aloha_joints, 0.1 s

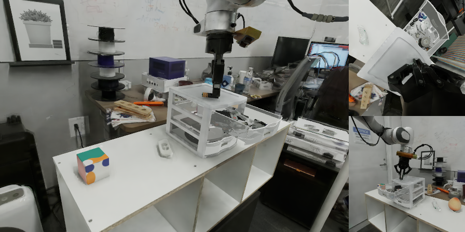R joints 6 34 -8 -77 8 99 -47, 662 24 193, -22 7 -97, -67 71 20, 13. Camera 278 504 365, 70 -59 -40, -61 -79 9
[0.105, 0.596, -0.134, -1.344, 0.144, 1.731, -0.823, 0.15]

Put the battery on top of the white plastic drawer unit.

[0.103, 0.606, -0.133, -1.334, 0.151, 1.731, -0.843, 0.34]
